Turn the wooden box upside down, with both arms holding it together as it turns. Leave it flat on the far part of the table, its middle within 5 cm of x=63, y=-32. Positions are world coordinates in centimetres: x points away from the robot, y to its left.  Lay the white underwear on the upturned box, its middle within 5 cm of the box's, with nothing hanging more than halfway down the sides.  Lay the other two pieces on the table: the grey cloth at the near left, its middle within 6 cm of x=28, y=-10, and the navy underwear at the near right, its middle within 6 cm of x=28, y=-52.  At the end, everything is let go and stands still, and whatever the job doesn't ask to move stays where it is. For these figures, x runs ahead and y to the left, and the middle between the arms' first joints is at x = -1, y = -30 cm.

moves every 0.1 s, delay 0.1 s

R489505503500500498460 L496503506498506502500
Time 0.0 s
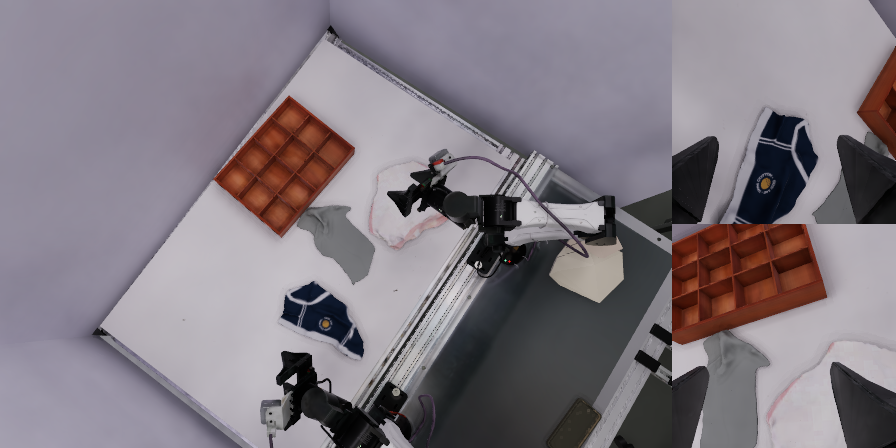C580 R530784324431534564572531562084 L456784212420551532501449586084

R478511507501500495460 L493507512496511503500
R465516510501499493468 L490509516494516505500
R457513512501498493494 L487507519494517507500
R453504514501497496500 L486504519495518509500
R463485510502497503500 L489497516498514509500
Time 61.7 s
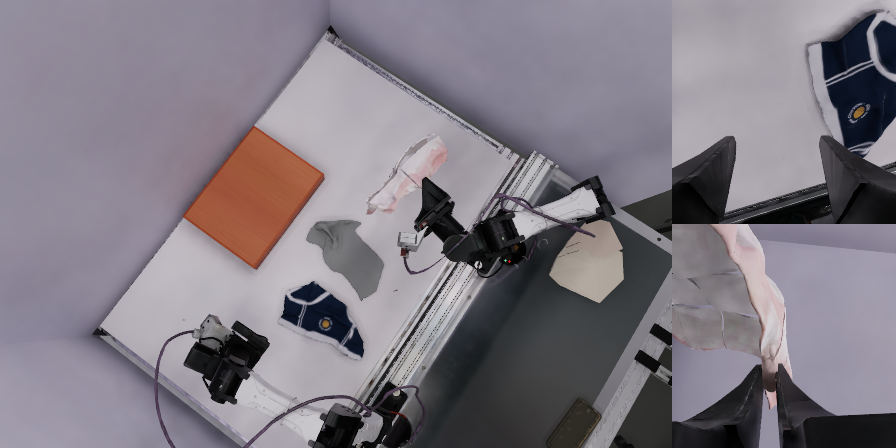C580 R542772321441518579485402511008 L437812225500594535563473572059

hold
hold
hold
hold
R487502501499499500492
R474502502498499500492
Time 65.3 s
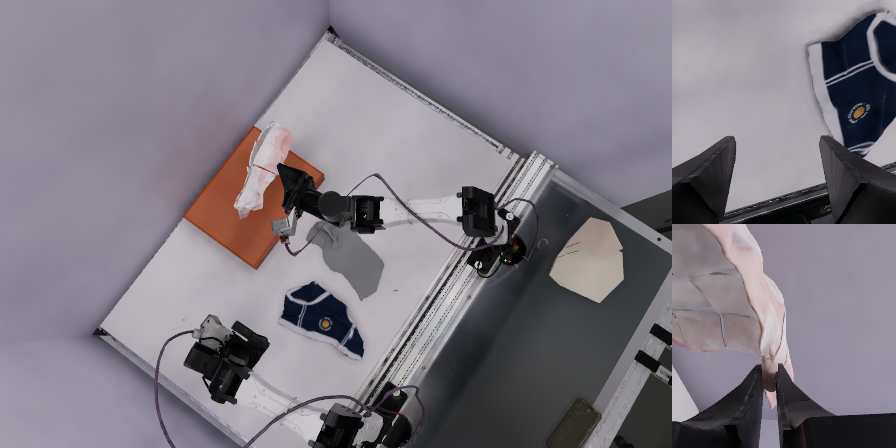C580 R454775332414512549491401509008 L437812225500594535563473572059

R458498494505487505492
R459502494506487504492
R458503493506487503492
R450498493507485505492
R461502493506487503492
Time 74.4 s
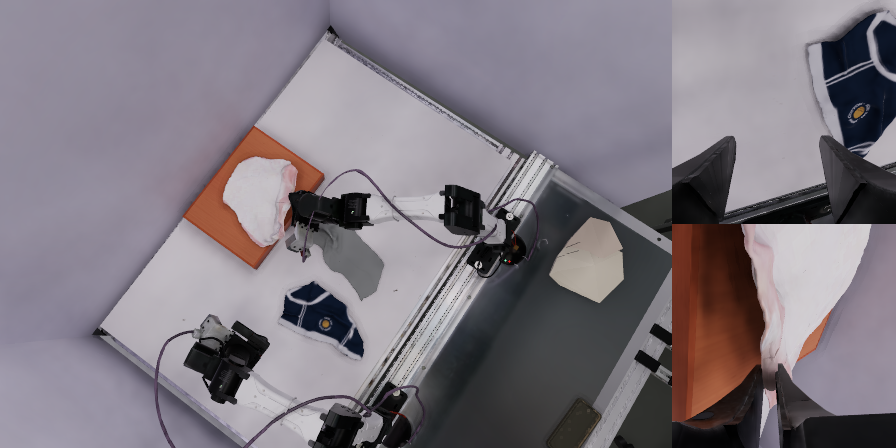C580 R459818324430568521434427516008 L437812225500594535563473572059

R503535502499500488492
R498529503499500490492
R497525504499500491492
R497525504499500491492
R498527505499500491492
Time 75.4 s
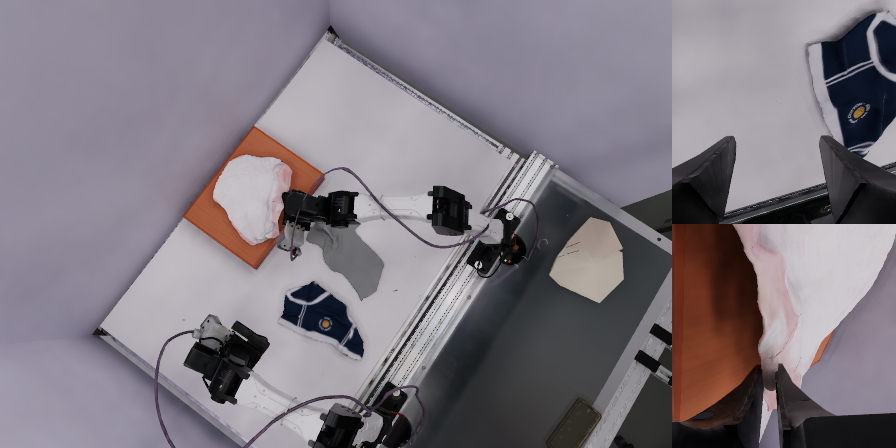C580 R455821325435573520429432516008 L437812225500594535563473572059

R505525503499500493492
R505525503499500493492
R504523502500500494492
R504517501500500496492
R502507500
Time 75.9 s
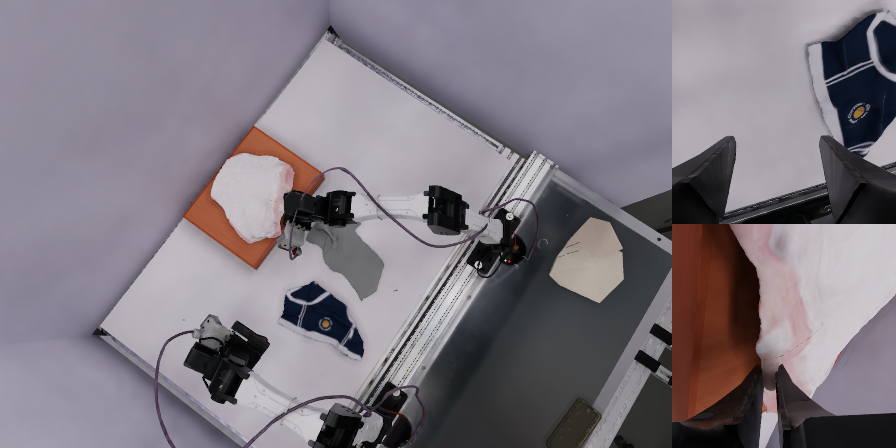C580 R456827325439577520425436517008 L437812225500594535563473572059

hold
hold
hold
R505489499500499500540
R510479498500499500540
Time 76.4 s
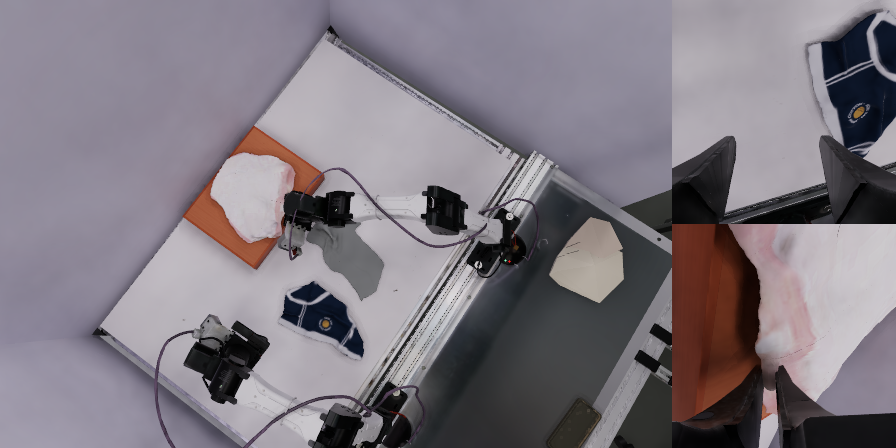C580 R456828325439577519425436517011 L437812225500594535563473572059

R516468495499500500540
R521456492498502500513
R524452483493507501509
R525453474488512502500
R523464469484517501500
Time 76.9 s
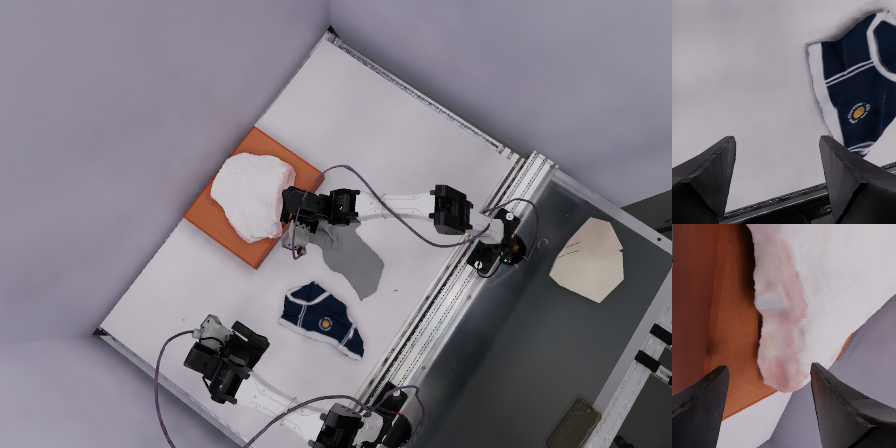C580 R461822325442579519424439520057 L437812225500594535563473572059

R519473463482519501500
R516478462481521501500
R517480465481523500500
R517481467481524500500
R516483468481525500500
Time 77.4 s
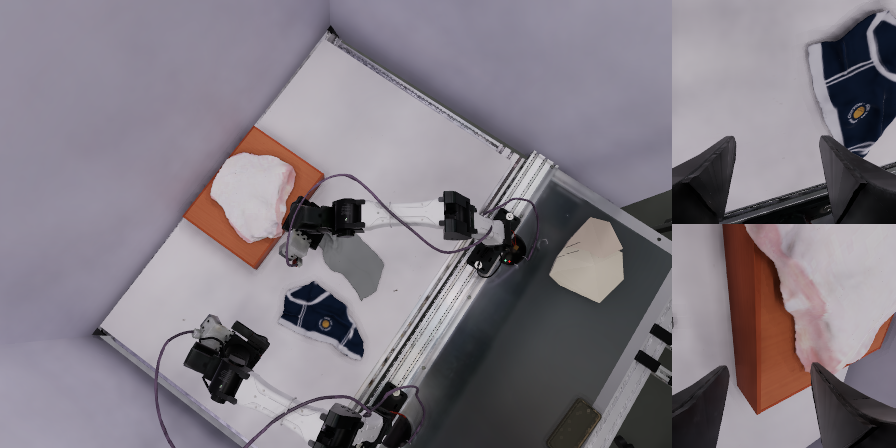C580 R467817312446583514429447546057 L437812225500594535563473572059

R517489467482525498500
R517493466482525497500
R517497466483525496500
R517503466483525495500
R518509467484526494500
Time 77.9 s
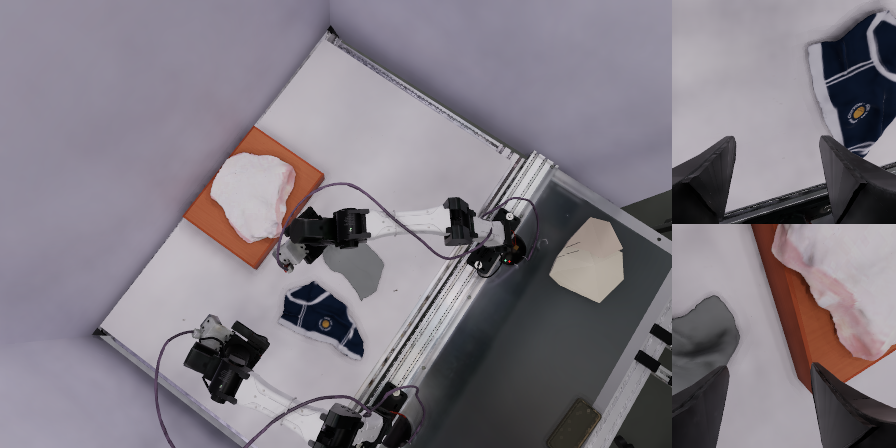C580 R471812300449586509445459573057 L437812225500594535563473572059

R517511467484526494500
R516510467485527494500
R515508466486527495500
R515508466487527495500
R516509467487527495500
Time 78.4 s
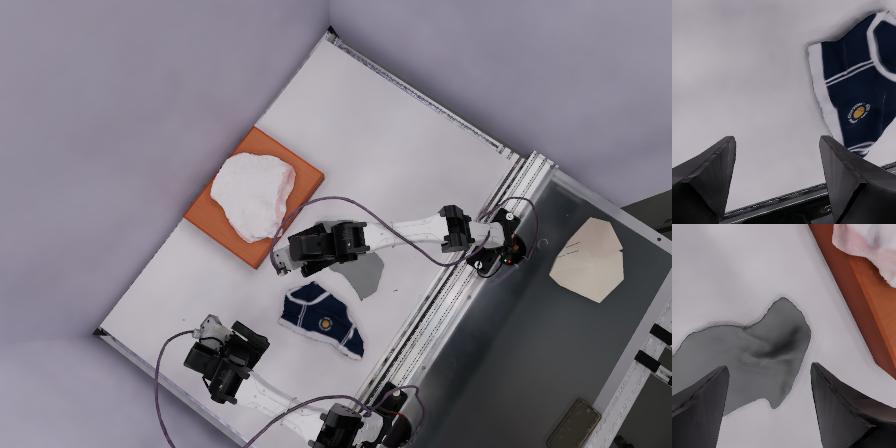C580 R475815287457590506466478591057 L437812225500594535563473572059

R515510467488528495500
R514511468488528495500
R513512468489529495500
R514513467490529495500
R514513467491529495500
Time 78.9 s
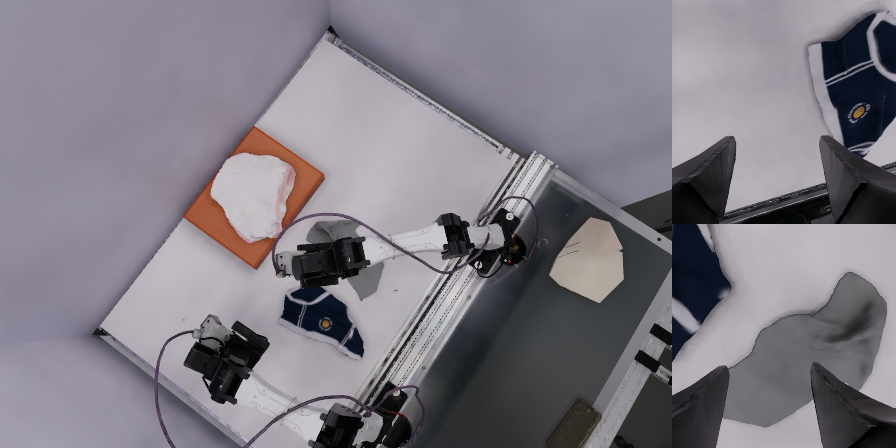C580 R480819275464593503493494600057 L437812225500594535563473572059

R513512469492527495500
R510510478494522496500
R509510483496520496500
R508508486497517497500
R508508486498516497500
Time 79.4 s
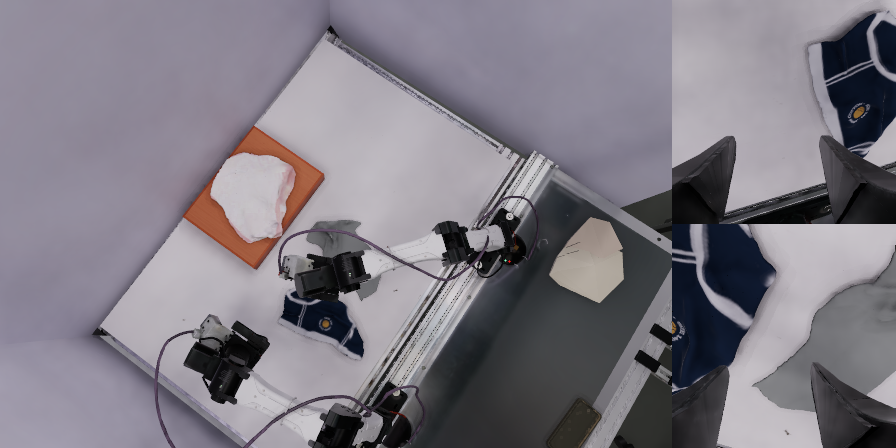C580 R483821265468595501518504598057 L437812225500594535563473572059

R508509487499513497500
R508510489500511496500
R508511491501510496500
R508511493501510496500
R508510493501509496500
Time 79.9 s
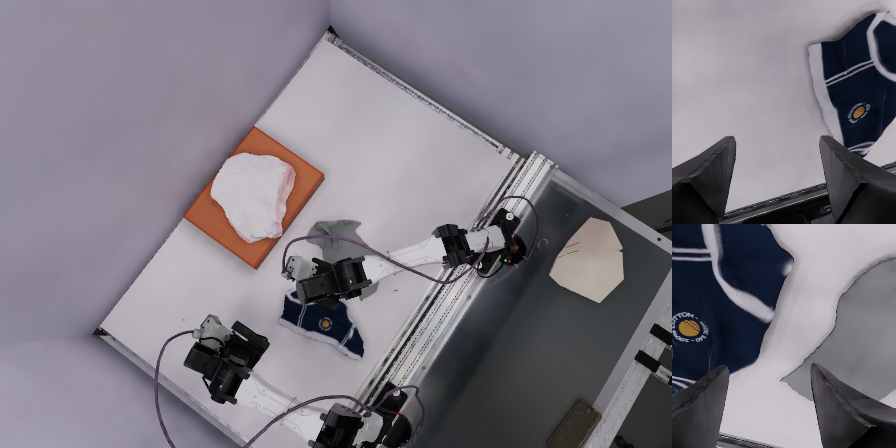C580 R484823260470595501530509595057 L437812225500594535563473572059

R507507493501508497500
R507507496502506497500
R506507498503505497500
R505507499503503498500
R505507500503503498500
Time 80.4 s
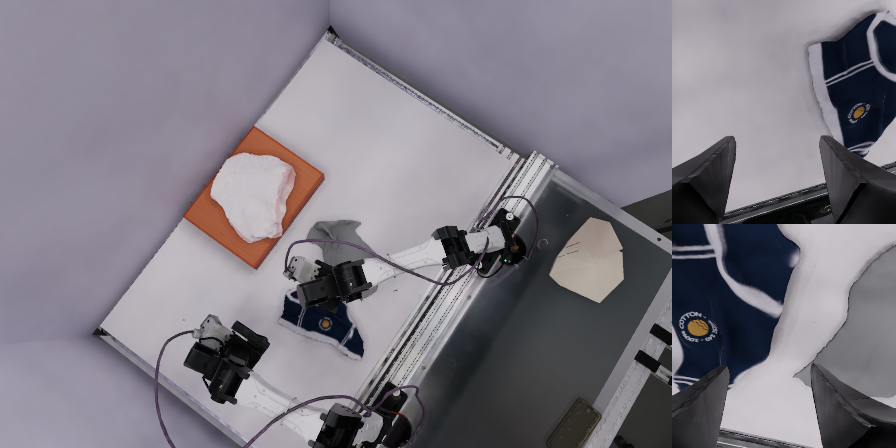C580 R485823258471596501536510593057 L437812225500594535563473572059

R504506500503502498500
R504506500504502498500
R504506500503501498500
R504505501503501498500
R502502501
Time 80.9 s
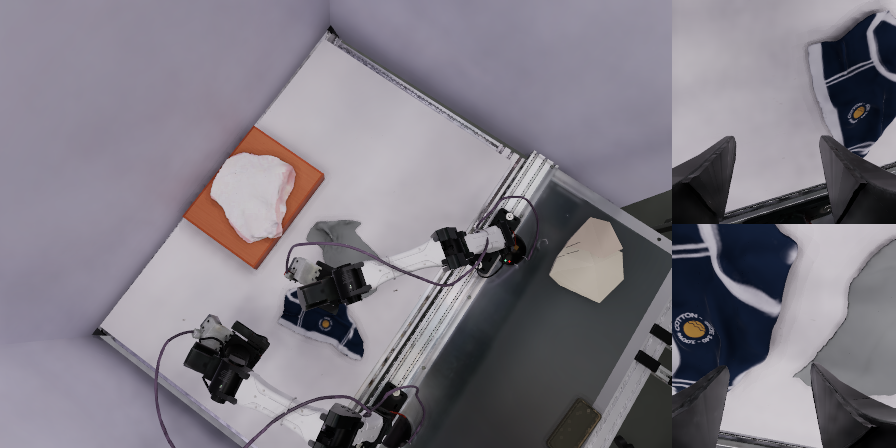C580 R486825257473596503538508592057 L437812225500594535563473572059

R501499502
hold
hold
hold
hold
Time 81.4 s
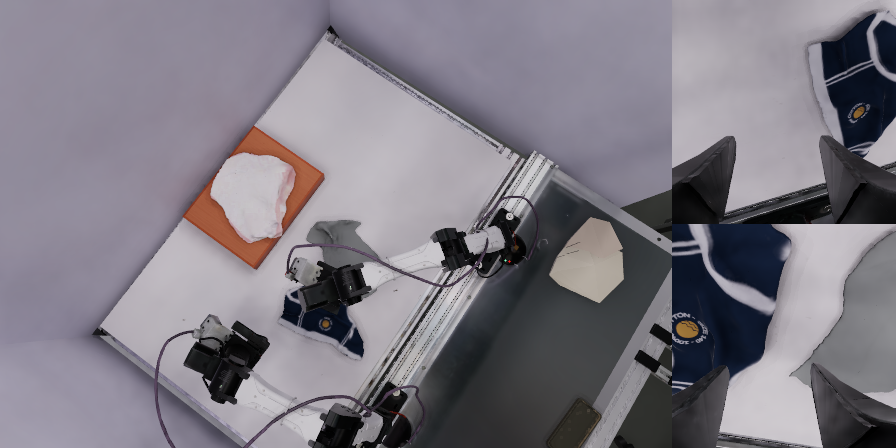C580 R487825258474596505539506592057 L437812225500594535563473572059

R498499500
R498499500
R498498500
R498498500
R498498500
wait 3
R498511501500501501500
R496523502500503502500
R495533503501504503500
R496533504501505503500
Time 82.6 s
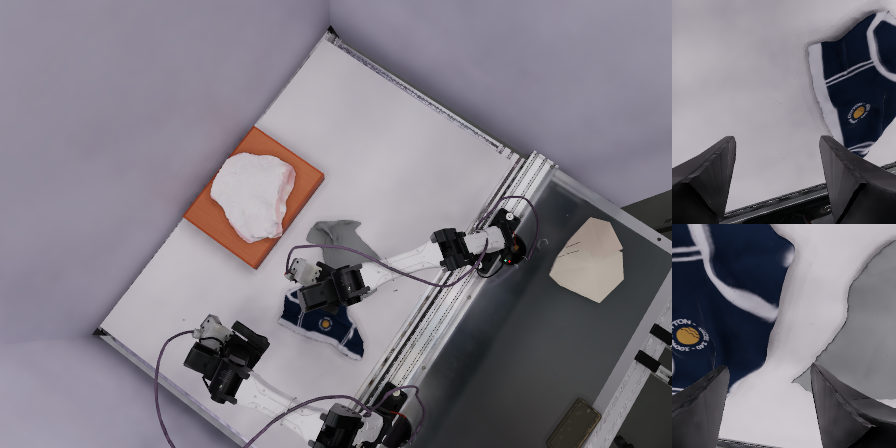C580 R486829258474596505539506592057 L437812225500594535563473572059

R492521502500505506500
R490512501499504507500
R492509501500503506500
R495507501500502505500
R496505501500502504500
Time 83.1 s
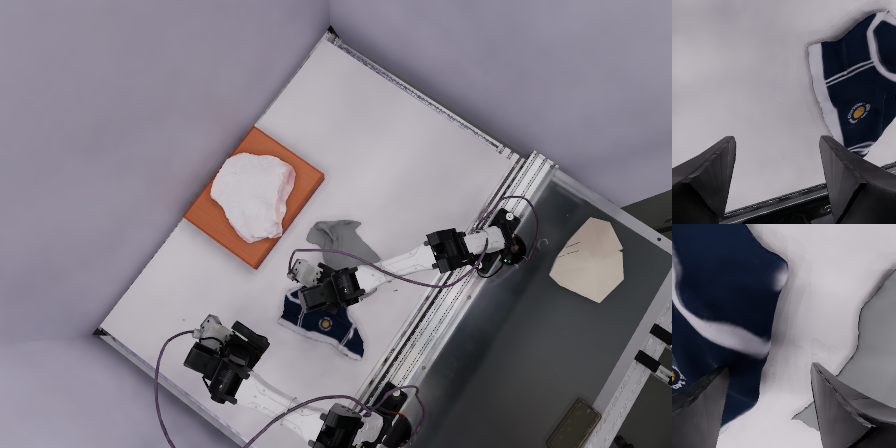C580 R486840258473596507541505591057 L437812225500594535563473572059

R498505502500502503500
R499505502500502503500
R500507502
R502509502
R501505502
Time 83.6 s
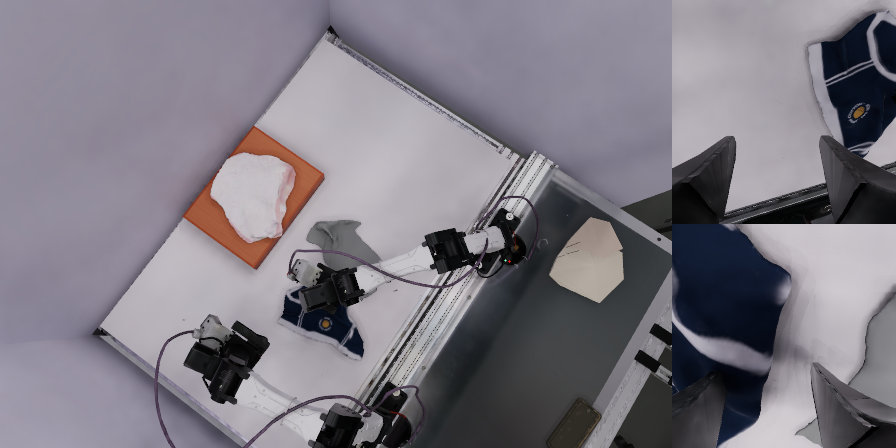C580 R485843258472596506542506591057 L437812225500594535563473572059

R500503502
R501501503
R502501503
R503501503
R503501503
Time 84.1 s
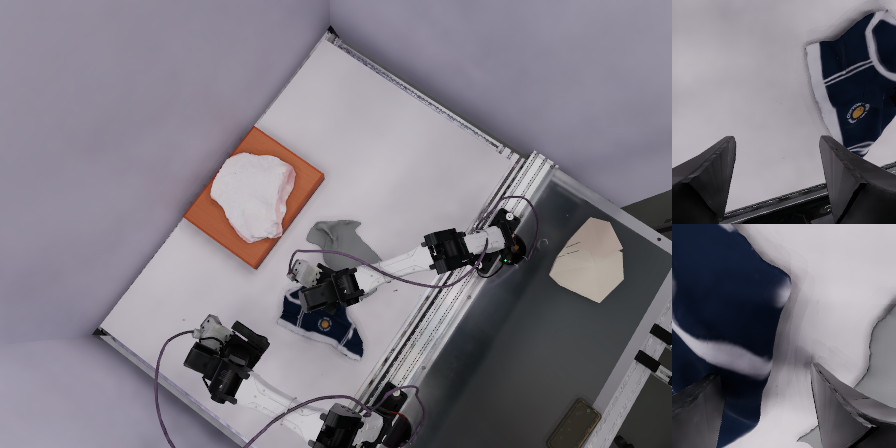C580 R484843258471595506542507591057 L437812225500594535563473572059

R503501503
R503500503
R503500503
R503500503
R503500503
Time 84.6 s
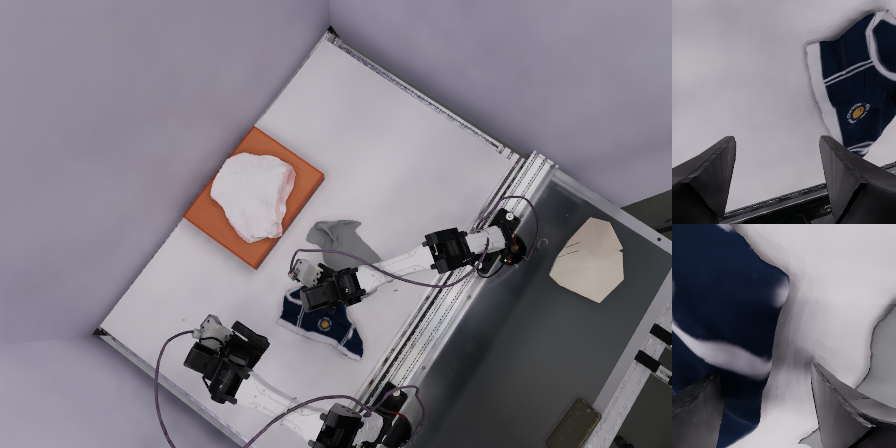C580 R484844258469595506543508590057 L437812225500594535563473572059

R503500502
R503500502
R502500503
R502500503
R502500502
R503500501
R502500501
R502500501
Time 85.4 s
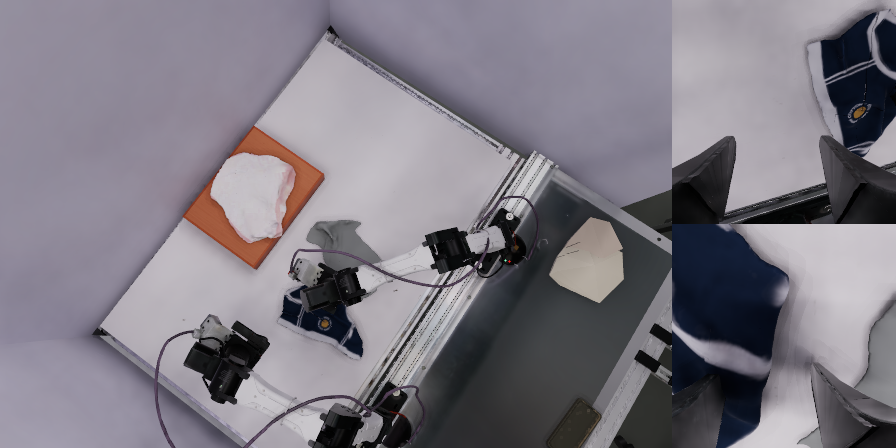C580 R484844258469595507543508590057 L437812225500594535563473572059

hold
hold
hold
hold
hold
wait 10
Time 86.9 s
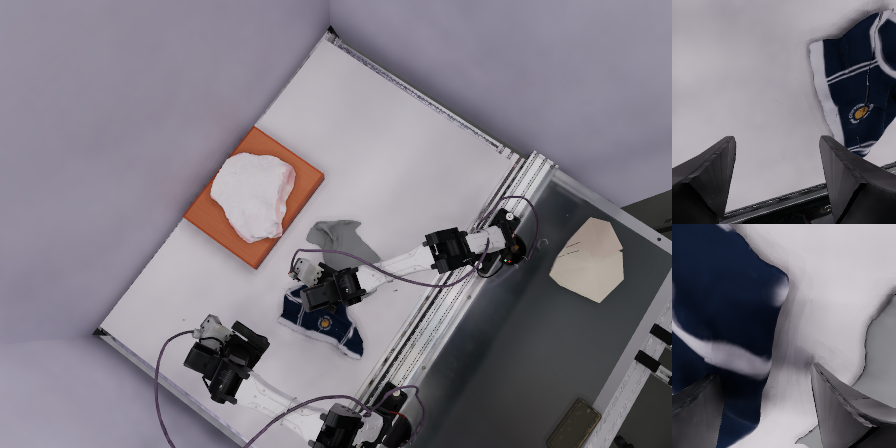C580 R485844259470595507543507590057 L437812225500594535563473572059

hold
hold
hold
hold
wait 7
R499500499499500500460
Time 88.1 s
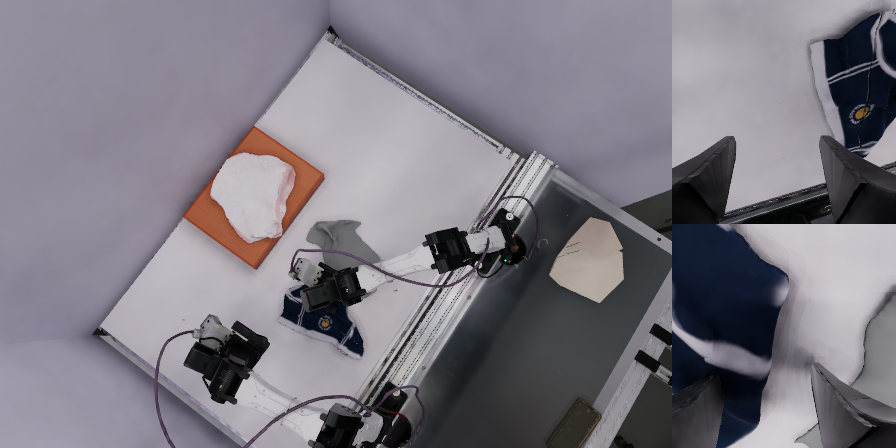C580 R485844259470595507543507590057 L437812225500594535563473572059

R499500499499500500460
R499501500500500500460
R500503500500500500480
R499503499500500500486
R498503499500500501492
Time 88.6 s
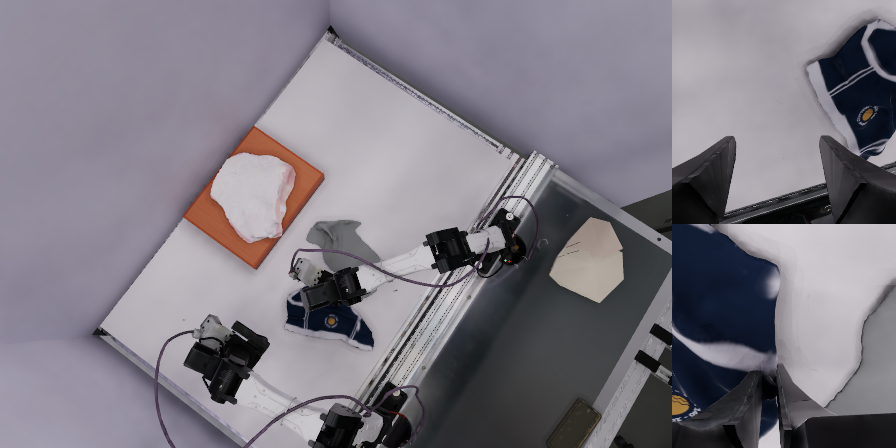C580 R485843259471595507543506590009 L437812225500594535563473572059

R498503499500500501492
R498503499500500501492
R502493506497501502492
R506483512494501503492
R511471518491502504492
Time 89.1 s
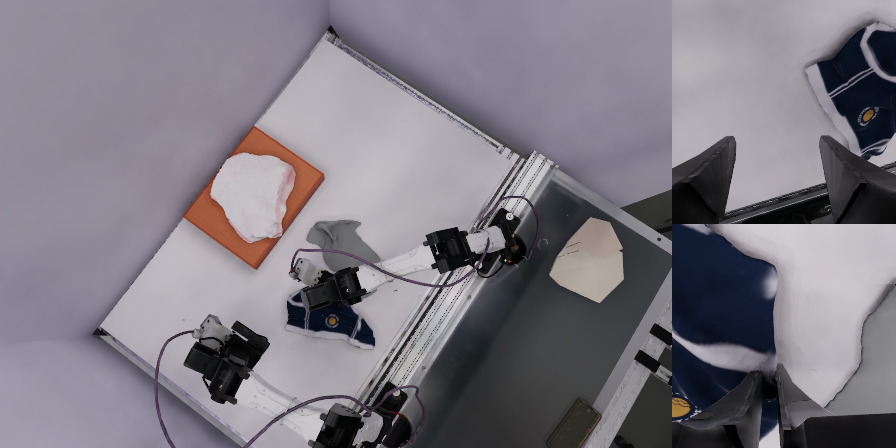C580 R486843259470595507543507590009 L437812225500594535563473572059

R513460523489502505492
R505460517490502507492
R501452514489501510492
R501450511488500512492
R502460508490500510492
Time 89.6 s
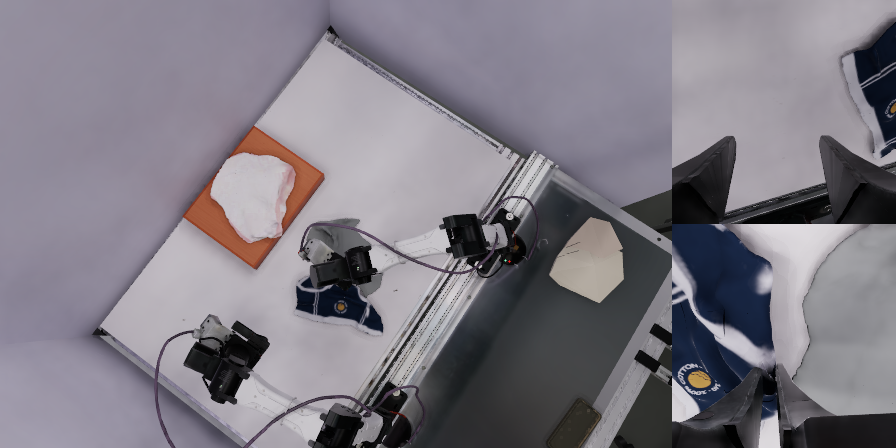C580 R492835268471596500546514588009 L437812225500594535563473572059

R506461514489501510492
R507462520489502511492
R509467519490502510492
R511471523490504510492 L506502506499501500500
R511474524490504512492 L512504512
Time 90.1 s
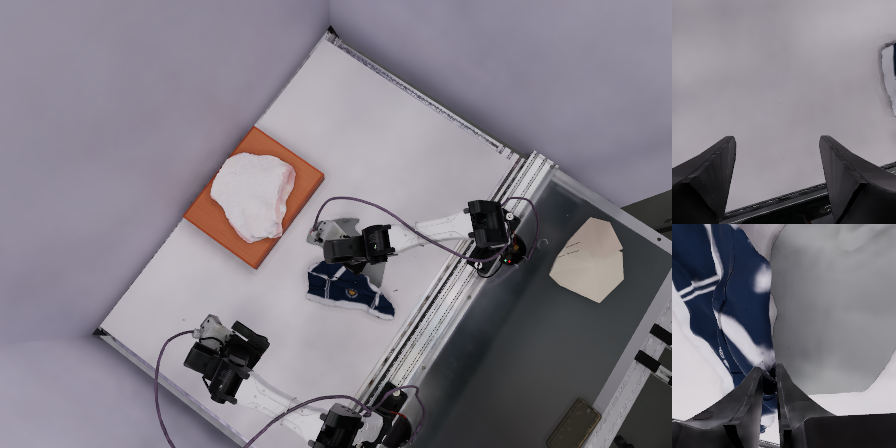C580 R499827276466594493549524584009 L437812225500594535563473572059

R515481526490505511492 L516505515498502500500
R516484530490505511492 L523507522497503500500
R514483530491506512492 L526504526497503502500
R513484528492505513492 L526503528497502504500
R513487528493504512492 L528502529497502505500
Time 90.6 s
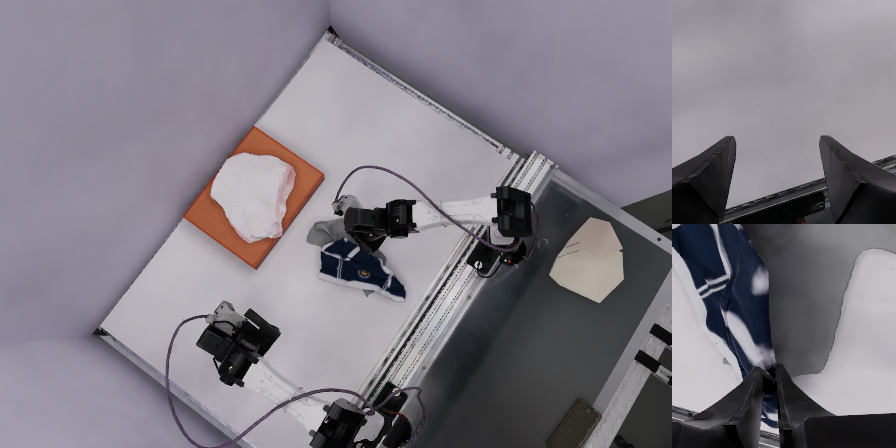C580 R509825290461592489556533576009 L445816232506595531566473570059

R513489529495504512492 L527502529497501505500
R511491529496503511492 L524502528497501505500
R512494529497502510492 L524503528497500505500
R512496529498501509492 L525504529497500505500
R511497528499500508492 L525506528497500505500
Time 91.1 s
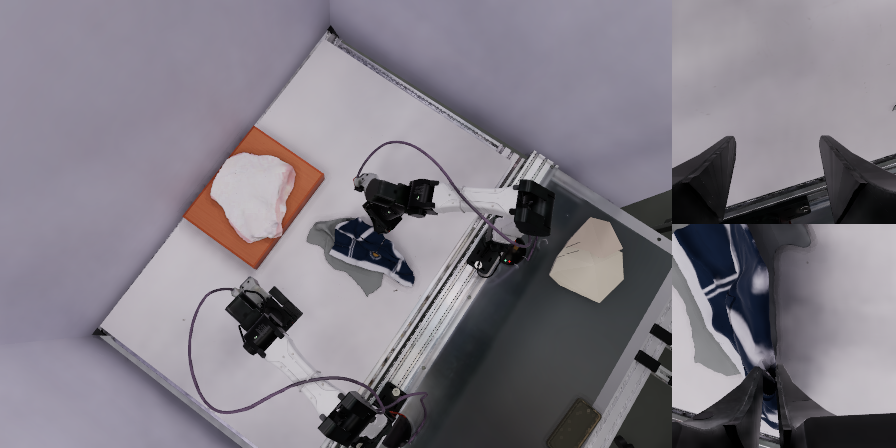C580 R519826303457589489562538569009 L458819244506596526572477566059

R513499528500500507492 L526507528497500505500
R513500528500500507492 L526508529498500505500
R513501528501500507492 L524510528497500505500
R513502529501500507492 L525512529497500505500
R512502530501500507492 L525514530497500505500
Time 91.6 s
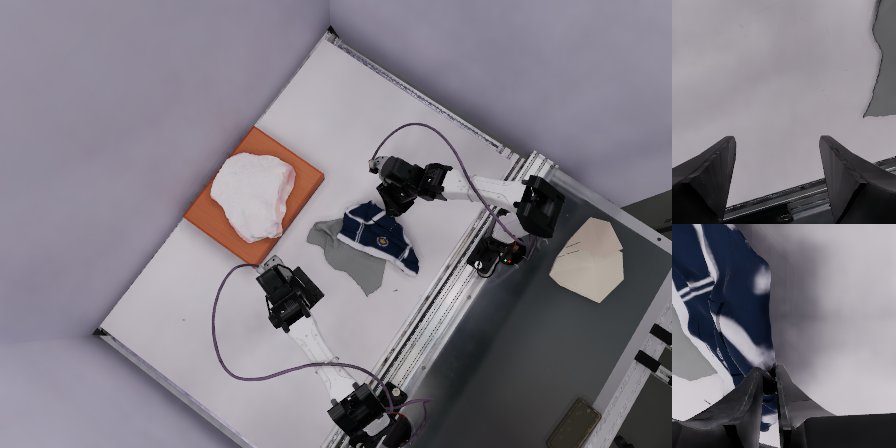C580 R528831315457590491566538565009 L471820255504597523576482562059

R512502529501500507492 L523515530497499505500
R511502528502500508492 L521514531498499505500
R509502525502500508492 L517510530499498505500
R507501522502499507492 L512506529501497506500
R503498519502499507492 L507502527502497506500
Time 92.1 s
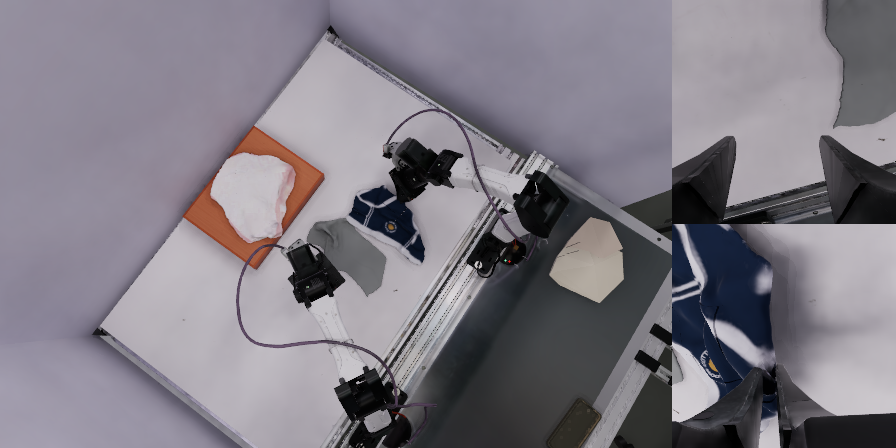C580 R537835326457590494569538562009 L483826264503598518579487560059

R500496515502498507492 L503500523502497506500
R499498512501499507492 L501500520502497505500
R499499509500499506492 L500501517502498504500
R498499508500499506492 L501501515502498504500
R498499508500499506492 L501501516502498504500
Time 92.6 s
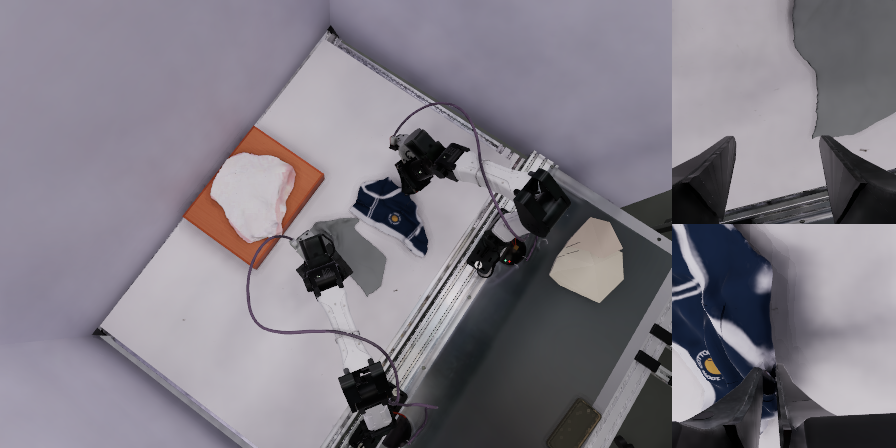C580 R540836332455589496569538561009 L487827269501598518579489560059

R497500508500499505492 L501501517502499504500
R498501508500499505492 L500500517502499504500
R497501507500499505492 L499500515502499504500
R496500504499499505492 L498500512502498504500
R495500502499499504492 L496499510502498504500
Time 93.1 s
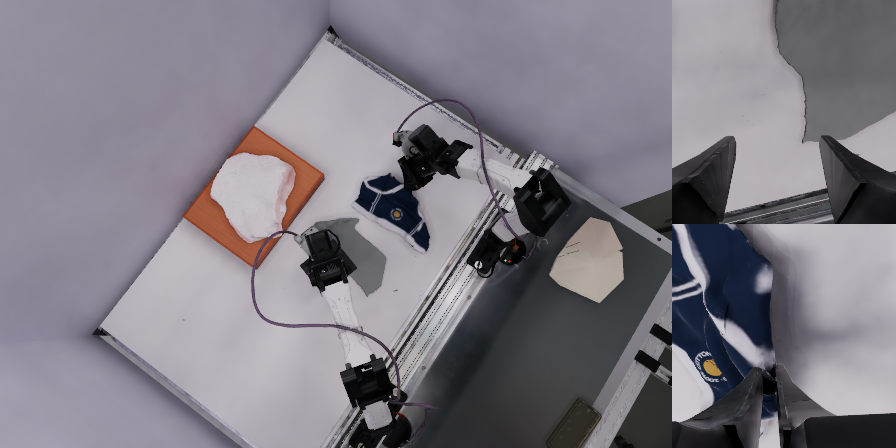C580 R542836334454589497569538561009 L490827271500598518579489560059

R494499500499499504492 L495499510502498504500
R493499500499499504492 L495499510502499504500
R493499500499499504492 L495499510502499503500
R493499500499499504492 L495499510502499503500
R494499500499499504492 L496499508502499503500
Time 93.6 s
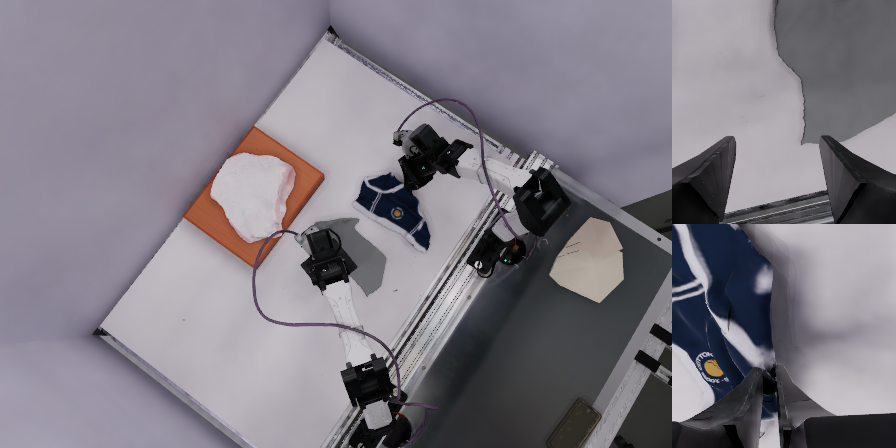C580 R542837335453588497569539561009 L489827272499598518579490560059

R496499500499499503492 L497500505
R498499500 L499500502
hold
hold
hold
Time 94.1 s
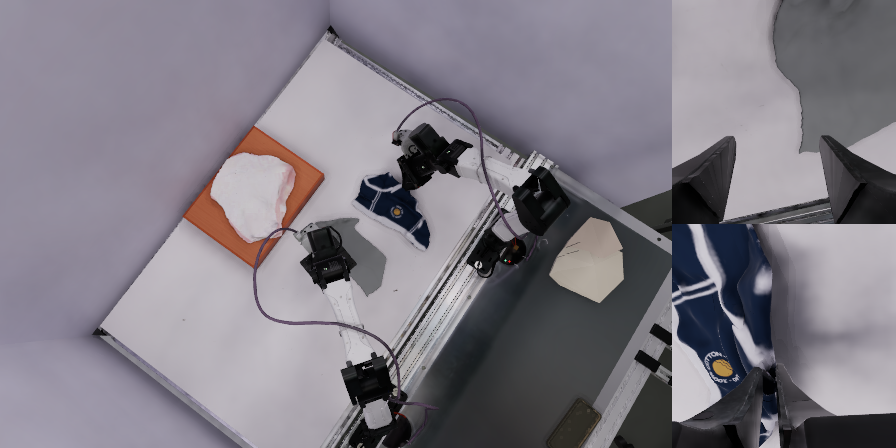C580 R540836335451587495567542561009 L489827274496598519579491561059

hold
hold
R504490500500500500540 L503511501500498499500
R508480500500500500540 L506522503500496499500
R512467501500500500540 L508534503500495499500
R513454502501500501539 L510544500498494499500
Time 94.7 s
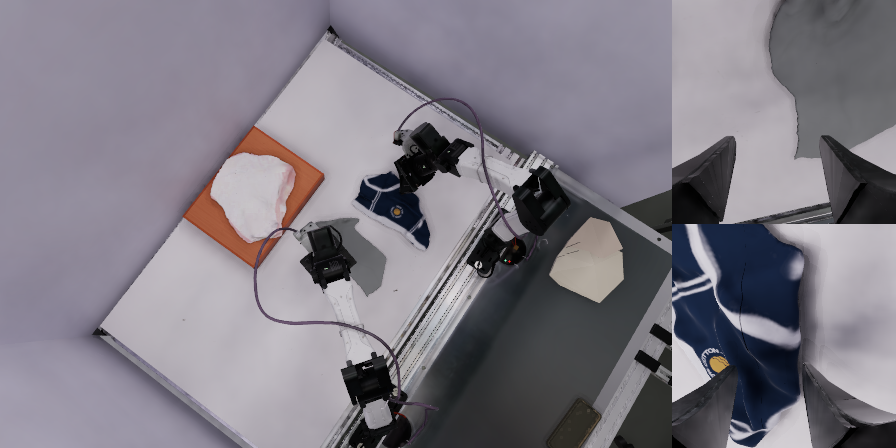C580 R543836334452588494568541560049 L489830276495598522577490563059

R512444509504501503535 L508543499498495499500
R514442512505501504522 L504537500498496500500
R514454508503500503500 L501526499
R515459509503500503500 L500521498
R514463510503500503500 L500520496
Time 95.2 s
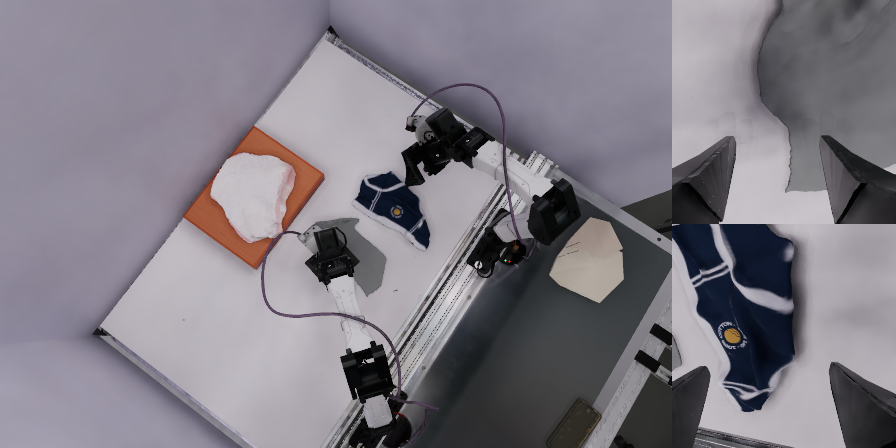C580 R547821339449586499568541560083 L491840277495598521575490566059

R513463512503501504500 L501520494
R511463512505501504500 L502520493
R506470506504499504500 L502517492497500499500
R505474503504499503500 L502514492
R504475503503499503500 L502512491
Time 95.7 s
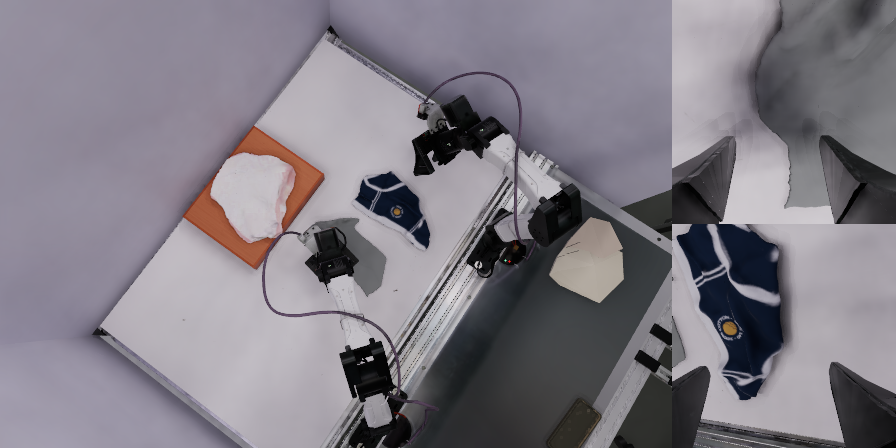C580 R551813344447585502569542559083 L491843278494597522575490566059

R504475505504500503500 L502511491497500499500
R503474506504500503500 L503511490496500499500
R502476505504499503500 L503510490496500499500
R502477504504499503500 L502509491497500499500
R502478504504500503500 L501506494
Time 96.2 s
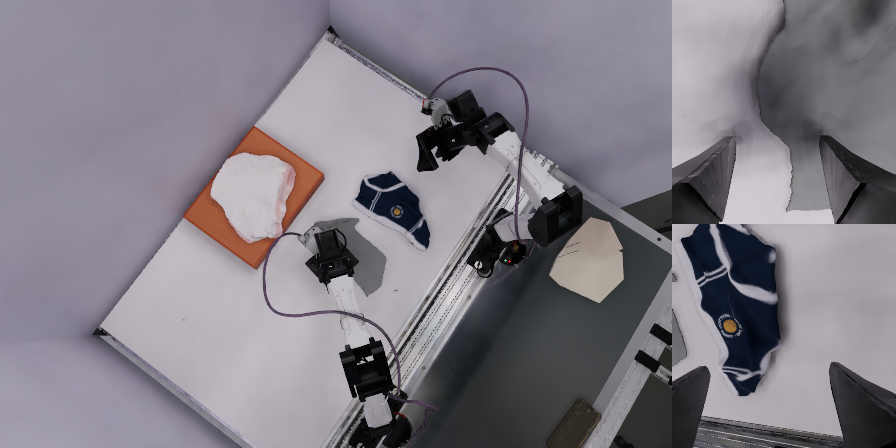C580 R553810346446584504569542560083 L491844277494598521575490566059

R502479503503500503500 L501505495
R501481502503500503500 L501505495
R500482501503499503500 L501505495
R499483500503499502500 L501505495
R499484499503499502500 L501505495
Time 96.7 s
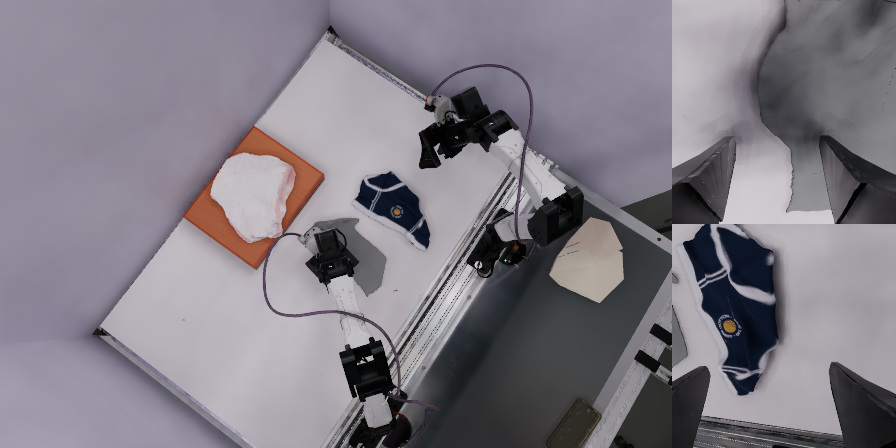C580 R554808348445583505569542560083 L491845277494598521574490566059

R499484500503500502500 L501505495
R499485500503500502500 L501505495
R499486500503500502500 L501505495
R499489499 L501505495
R499495499 L501505495
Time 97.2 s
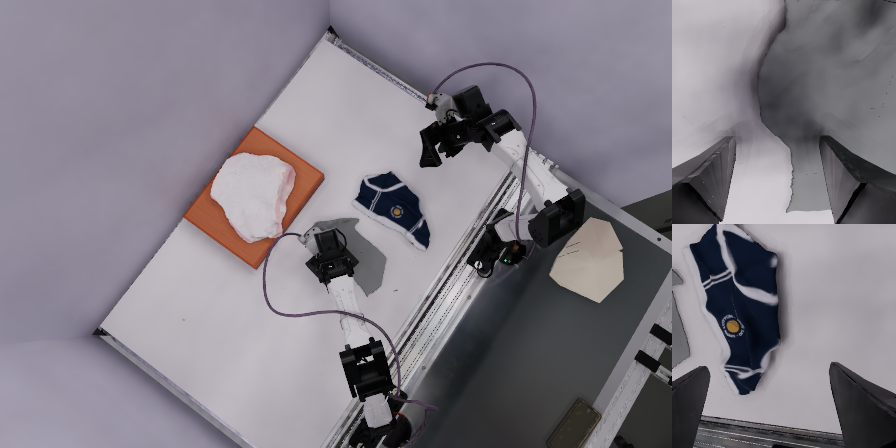C580 R554805348444583507568541561083 L491845277494598521574490566059

R500500499 L501505495
R499502499 L501505495
R499502499 L501505495
R499502500 L501505495
R500502500 L501505495
L501505495
L501505495
L501505495
L501505495
L501505495
L501505495
L501505495
L501505495
L501505495
L501505495
L501505495
L501505495498500499460
L501505495498500499460
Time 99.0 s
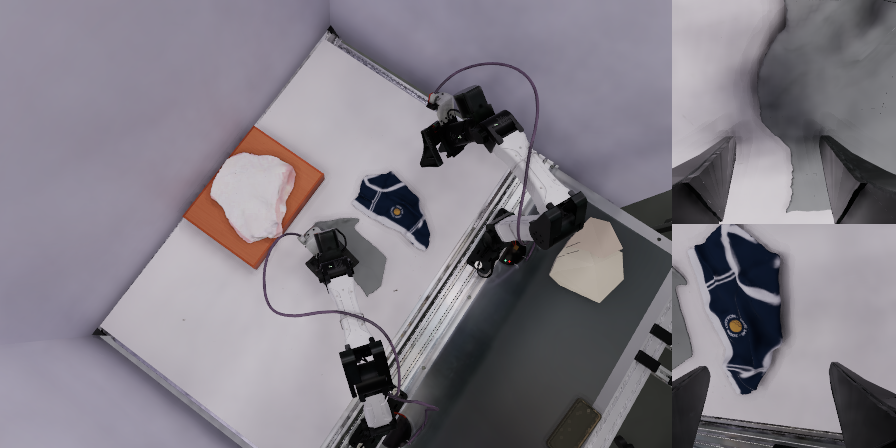C580 R554804348443582507568541561083 L491844277495597522574489566048

L500505493497500500460
L500507490496500500476
L500507490496501500482
L501507491496501499493
L501506491496501499493
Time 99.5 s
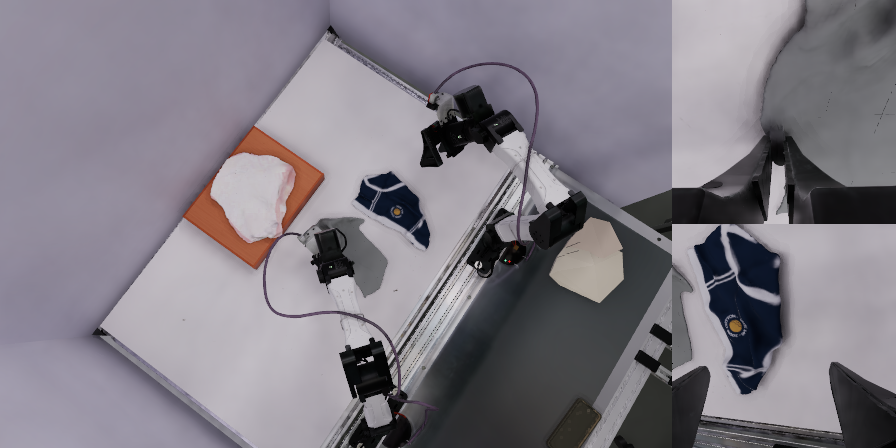C580 R554804348443582507568541561083 L491844278494597523574489566009

L501506491496501499493
L506499483498500496493
L510491475501500494493
L514484464504500491493
L514476458506500489493
L504475458507499488493
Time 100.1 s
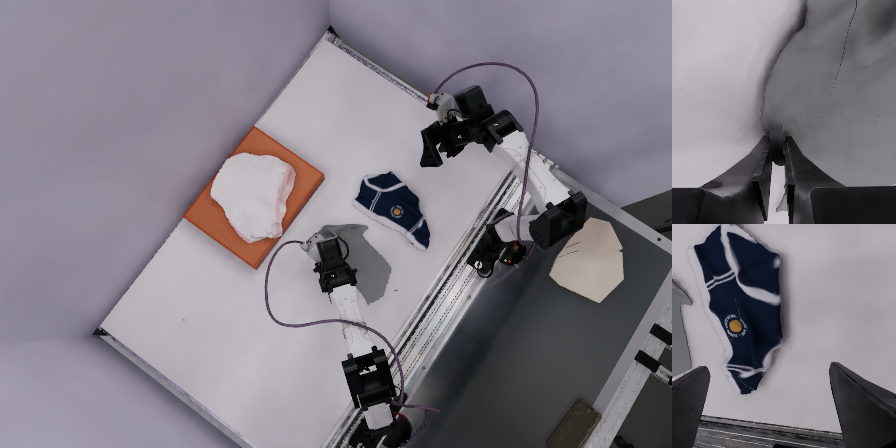C580 R554804348444582507568541561083 L494844270498597523574486566009

L494472463510498490493
L491472477511499493493
L486475480512499495493
L482478482512500496493
L480483480511500497493
